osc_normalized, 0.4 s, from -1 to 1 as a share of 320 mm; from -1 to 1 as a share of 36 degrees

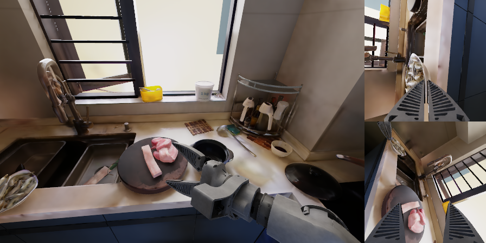R 355 46 227, 65 72 -24, 49 -16 86, 109. L 272 637 61, 88 3 -47, -47 -12 -88, 5. Base. Camera 46 23 580, 84 -1 -54, 0 -100 1

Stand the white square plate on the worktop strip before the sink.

[0.001, -0.001, 0.000, 0.000, 0.000, 0.000, -0.83, -0.001, 0.006, -0.024, -0.012, -0.021, -0.001, 1.00, 0.000, 0.000, 0.000]
